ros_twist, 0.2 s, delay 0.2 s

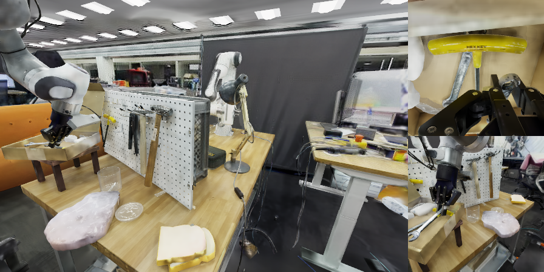R 436 425 199, -21 42 -88, -92 -39 3, 19. Camera 147 -439 464, 84 45 -30, 48 -88 3

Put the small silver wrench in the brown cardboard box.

twist: {linear: {x: 0.001, y: 0.001, z: -0.028}, angular: {x: 0.01, y: 0.00, z: 0.01}}
gripper: {position: 0.000}
